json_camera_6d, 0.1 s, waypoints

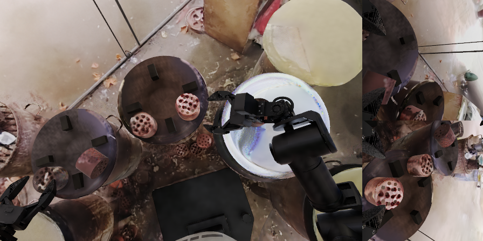R 84 -29 696, -73 -5 68, 17 -98 11, 85. L -474 191 679, 14 -68 72, 99 8 -12, 92. Camera 857, -10 -19 -98
{"right": {"position": [0.084, -0.029, 0.696], "rotation": [-0.663, -0.197, -0.722, 0.168, -0.979, 0.113], "gripper": 0.085}, "left": {"position": [-0.474, 0.191, 0.679], "rotation": [-0.024, -0.729, -0.685, 0.990, 0.078, -0.117], "gripper": 0.092}}

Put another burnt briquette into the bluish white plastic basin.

{"right": {"position": [0.024, -0.015, 0.728], "rotation": [-0.661, -0.192, -0.725, 0.151, -0.981, 0.123], "gripper": 0.084}, "left": {"position": [-0.474, 0.191, 0.679], "rotation": [-0.024, -0.729, -0.685, 0.990, 0.078, -0.117], "gripper": 0.092}}
